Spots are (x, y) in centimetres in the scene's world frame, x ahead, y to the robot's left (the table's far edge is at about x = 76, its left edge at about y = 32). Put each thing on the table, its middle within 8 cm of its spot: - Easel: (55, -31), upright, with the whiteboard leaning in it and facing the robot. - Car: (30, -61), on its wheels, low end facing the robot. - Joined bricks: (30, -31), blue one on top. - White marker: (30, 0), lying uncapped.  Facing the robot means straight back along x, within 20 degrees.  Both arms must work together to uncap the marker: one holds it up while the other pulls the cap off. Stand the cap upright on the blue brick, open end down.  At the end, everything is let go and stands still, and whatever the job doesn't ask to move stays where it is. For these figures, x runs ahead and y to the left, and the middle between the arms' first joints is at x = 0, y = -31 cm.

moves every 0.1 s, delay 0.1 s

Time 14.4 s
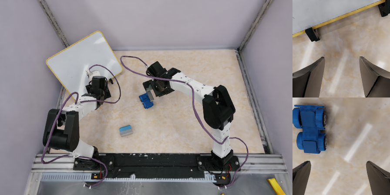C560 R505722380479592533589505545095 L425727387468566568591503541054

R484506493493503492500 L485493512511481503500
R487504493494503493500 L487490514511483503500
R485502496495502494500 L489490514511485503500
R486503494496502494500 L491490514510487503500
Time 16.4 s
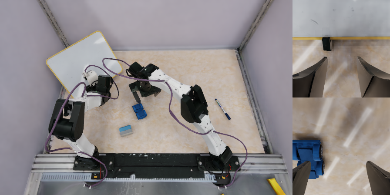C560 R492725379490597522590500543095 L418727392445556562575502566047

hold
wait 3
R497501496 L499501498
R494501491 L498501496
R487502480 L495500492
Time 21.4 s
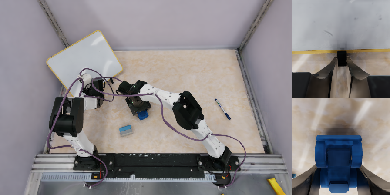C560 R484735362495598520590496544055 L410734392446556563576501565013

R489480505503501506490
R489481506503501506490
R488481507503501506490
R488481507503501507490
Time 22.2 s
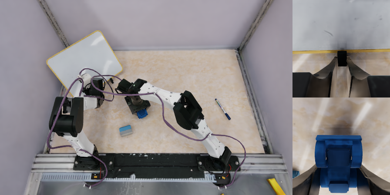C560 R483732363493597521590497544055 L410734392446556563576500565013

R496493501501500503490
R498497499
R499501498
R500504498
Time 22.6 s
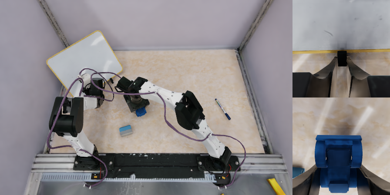C560 R482729364490597523590499543055 L410734392446556563576500565013

R501506498
R500506498
R501506498
R501506498
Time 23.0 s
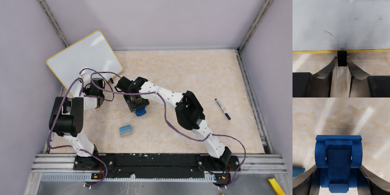C560 R481729364490597523590499544055 L410734392446556563576500565013

R501505498
R501504498
R500503499
R501503500
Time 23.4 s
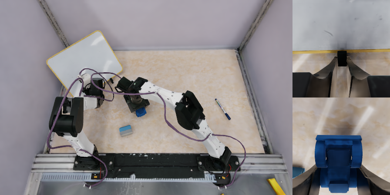C560 R482730363490597522590499544055 L410734392446556563576501565013

hold
hold
R506502500499495500490
R511502500499490500490
R520501500500483500490
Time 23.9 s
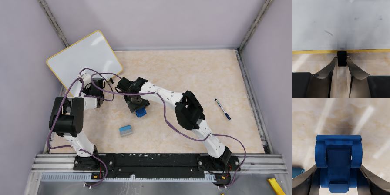C560 R483732362491597520589499545055 L410734392446556563576501565013

R524494503501476501490
R525486507503471504490 L503500500
R523484509504468505490 L508501501
R523488508504467505490 L516500504
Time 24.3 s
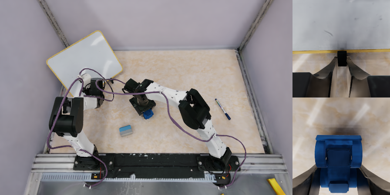C560 R493733362488598516579499562055 L410734392446556563576501565013

R522492506503466504490 L524500506500501500490
R523495505502465503490 L535501510501503500490
R523495505502465503490 L542502513501505499490
R524494504502464503490 L545503516502507498490
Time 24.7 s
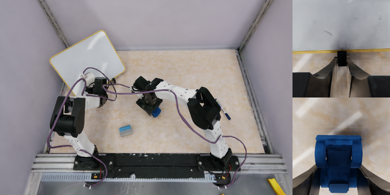C560 R501733363484598512561500579055 L415733393446556563577504563013

R524494504502464503490 L545504517502507498490
R524494504502464504490 L545504517503508497490
R524494503502464504490 L546504517503509497490
R525495502502464503490 L547504516502510497490
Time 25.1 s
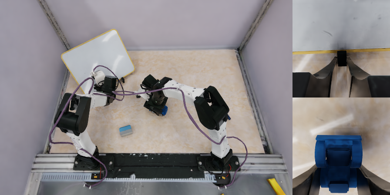C560 R512733364480598506533501594055 L429733396452556567583504556013

R525496502502464503490 L548503517502511497490
R525496501501464503490 L549503517502512497490
R526497500500464503490 L550504517502513496490
R528497498500464502490 L551504517502513496490
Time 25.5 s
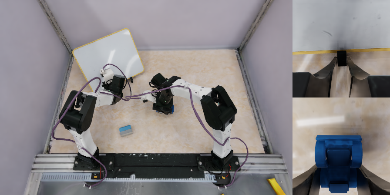C560 R520733365477597501505500600055 L440733399458556572588505547013

R529498496499464502490 L553504517502514496490
R529498494498464501490 L555504517502515496490
R528498493498464501490 L556504517502516495490
R528501493498464501490 L556505516502517495490
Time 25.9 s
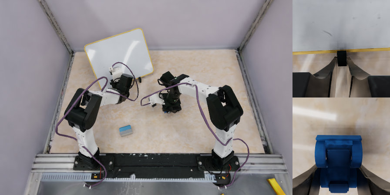C560 R530733367478597495477499597055 L452733402467556576593506537013

R529504491497464501490 L556505517501517495490
R523509490497469501490 L557505517501518495490
R516513491497475502490 L559504517501519495490
R507512490497482502490 L557504515501518495490
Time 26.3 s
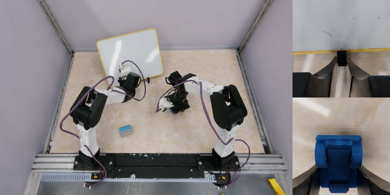C560 R538735367480597490455500589055 L462733405475556579596506526013

R501508493497488502490 L554504513502517495490
R496506495498492503490 L548505511502515495490
R496504495497495502490 L542505510501513495490
R497504494497496502490 L538505510501512495490
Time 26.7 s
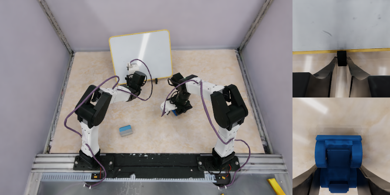C560 R540737367481597489447499585055 L473733408486557581599506513013

R498504493496497502490 L535504509502511495490
R498504492496497502490 L532504507502509495490
R498504492496497501490 L530504506502508495490
R498504492496497501490 L531505506502508495490
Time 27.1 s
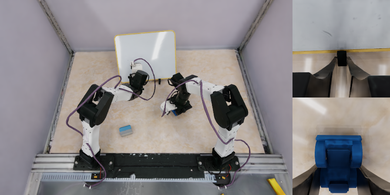C560 R539738367479597488445499584055 L477733409490557582600506508013

R500503494496498500490 L531505506502508495490
R501503494497499500490 L531505506502508494490
R502503495497500499490 L528505506501507494490
R502503497 L525505505501506495490
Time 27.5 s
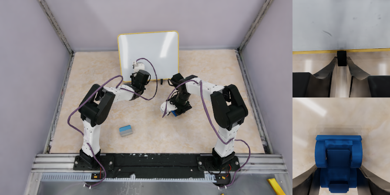C560 R539738366478597487444499583055 L480733410493557582600506505013

R502503498 L523505504501506495490
R501502499 L521505503501505495490
L520505503501505495490
L520505503501505495490
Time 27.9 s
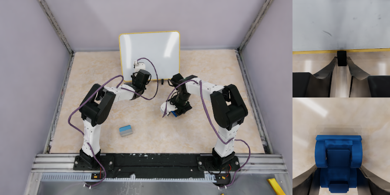C560 R539738365479597486444500583055 L481733410494557582600505504013

L518504502502504495490
L514503501502503496490
L508501501501501497490
L502499502
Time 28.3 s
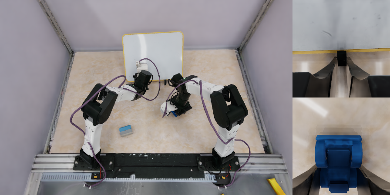C560 R539738365479597486444500583055 L486734410500557582600502499013

L499499502
L498499502
L498499502
L498499502
L499499502
L499500501
L499499502
L499500501
L499499501
R501501499500500499526 L498499501501499500523
R501501499500500499526 L499499501501500500523
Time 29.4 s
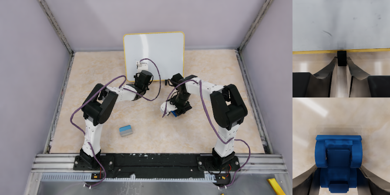C560 R539738365479597485444500583056 L486734411500557582600501499014

R501501499500500499525 L499500501501500500521
R497503506503499502500 L498496502
R496503507503499502500 L498494502
R496503507503499502500 L498494502
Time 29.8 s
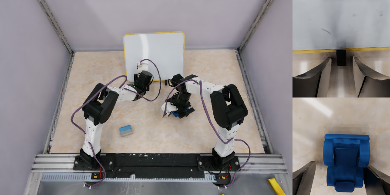C560 R540737363481597482444505583079 L486736410500558582600502499035

R495503507503499502500 L499495501
R496496508504499502500 L499493498
R496489509504500502500 L498492495
R499476510503503502500 L497488490
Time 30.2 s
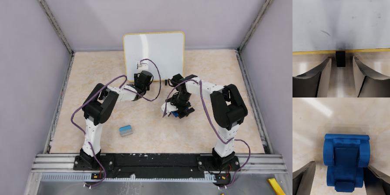C560 R540737363481597482444505583080 L486736410500557582600501499035

R500462510503506501500 L498481487
R502457508503513499506 L498476480499499499500
R504458505502520498506 L498473476497498499500
R506464500501526496507 L495477470494497499505
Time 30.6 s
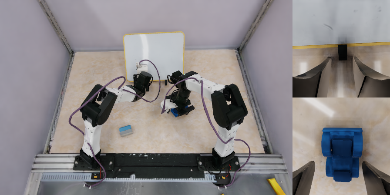C560 R540732364482596481451508587085 L486732407502557582600500498035

R507466500501528496500 L491484467490496500505
R506467503503530496505 L487493463486496501507
R505468504504530496500 L485499461483496501500
R504469506505531496500 L485501459481496500507
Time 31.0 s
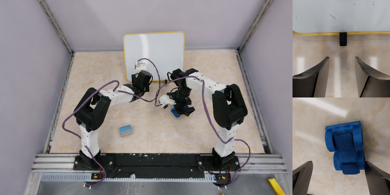C560 R542729361483596479475517595090 L484727400500563578600498501043

R503470506506531496500 L487501459480496499505
R502470507506531496500 L488500459480496498507
R501471508506531496500 L488498460480496498500
R500472509507531497500 L489494461480496497507
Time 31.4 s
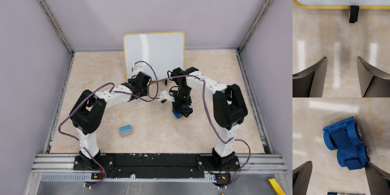C560 R543727360485597480503521598090 L481729390498575566600498505050

R500474509507532497500 L489491462481496497500
R500476508507532496500 L489490462481496497507
R499476509507532497500 L487491462481496497500
R498476510508531497505 L486492462480495497507
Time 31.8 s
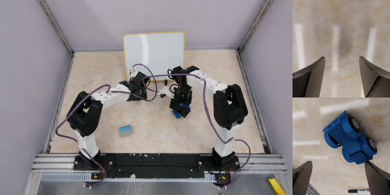C560 R543725359486597482532522592090 L480729381499585553600496507058

R498476511508531497505 L485492462480495498500
R498477511508531497500 L485491462480495498507
R497477512508532497500 L485490461480495498500
R497478512508532497500 L485490461480495497507
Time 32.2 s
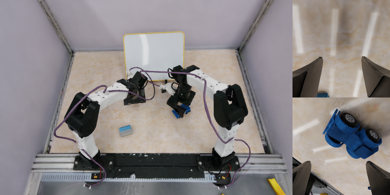C560 R542724358487598484557521580094 L477729372499593538599496511066

R497479512508532497500 L485489461480495497500
R498479512508532497500 L485489461480495497506
R498480512508531497500 L485489460480495498500
R497480512508531497500 L485489459480495498507
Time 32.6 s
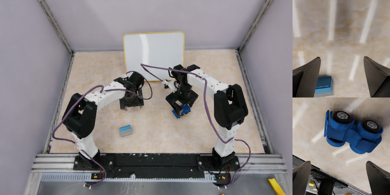C560 R542723358488598486578518560094 L474728364501597522599495516073

R497480512508531497500 L485489458480495498505
R497481513509531496500 L485490457479495498507
R497481513509532496500 L484491456478495498500
R498481513509532496500 L483492454477495499507
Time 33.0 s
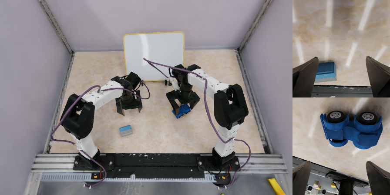C560 R541723357490599487592514536094 L472727356504600509598494520081

R497482513509532497500 L482493452477495499500
R498482513509532497500 L482493450476495500507
R498483513509532497500 L482492450476495499500
R499483513509532496500 L484491452477495499506
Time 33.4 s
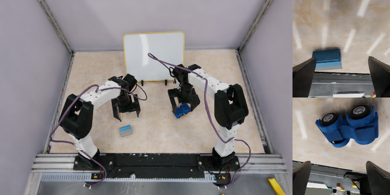C560 R540723357492599488599509508094 L469727348506600494597496524089

R499484513509531496500 L484491453478496499500
R500485513509531496500 L486490457480497500500
R500486513509531496500 L488489461482497500500
R501487513509532496500 L490489469486498500500
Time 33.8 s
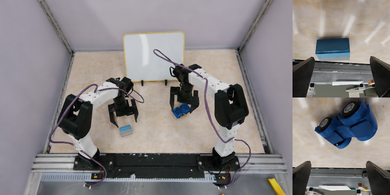C560 R539723358494599489598504480094 L466727341508598481596497528092

R501488513509532496500 L490489474488499501500
R501489513509532496500 L491489479490499501500
R501490515510532496500 L492490481491500501500
R500491517511532496500 L492490481492500501500
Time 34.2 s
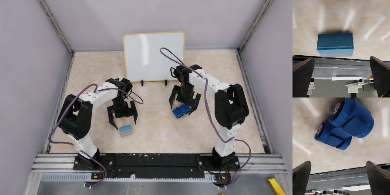C560 R538724358497599488589497454094 L466727339509597478596498529092

R501492519511531496500 L492491482492500501500
R501490519512524497500 L492491483493500502500
R501490519512522498500 L493493485494500502500
R501491519512521497500 L495496488495500502500
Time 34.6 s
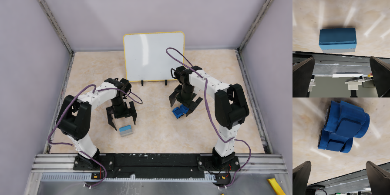C560 R538726359498599489575494434094 L465725337509596474596499529092

R502492518511520497500 L497498492496500501500
R502491518511518497500 L499500497
R502492518511517498500
R503491516511512498500
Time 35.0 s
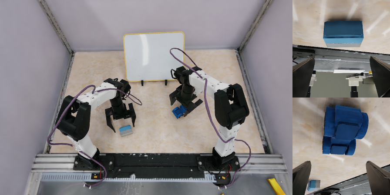C560 R537727361499599490563493422094 L464724334508595471596501529092

R503490514511508499500 L500501502
R503488514510505499500 L500501502
R503487513510503499500 L500501502
R504487513510502499500 L501501501
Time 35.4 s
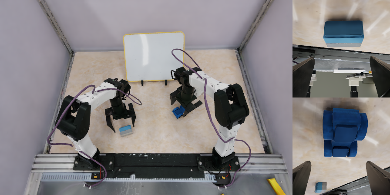C560 R537728361499599490558492419094 L464724334508595471596501529092

R504487513510502499500
R503487512510501499500 L501501501
R502489509508501500500
R501494505504500500500
